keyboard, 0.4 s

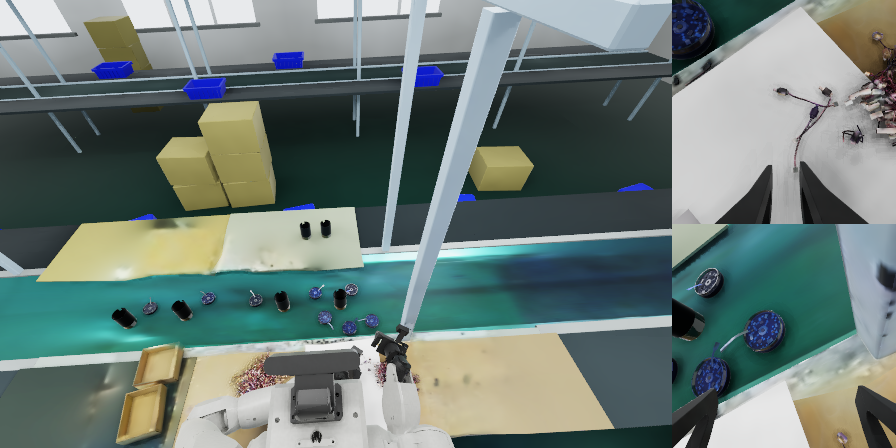R 169 1188 498, -4 62 78, 87 41 -28, 89. L 29 1246 408, 34 78 53, 84 1 -54, 18. Camera 1291, -3 71 70, 100 4 0

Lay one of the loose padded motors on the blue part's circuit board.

L> f12 s1
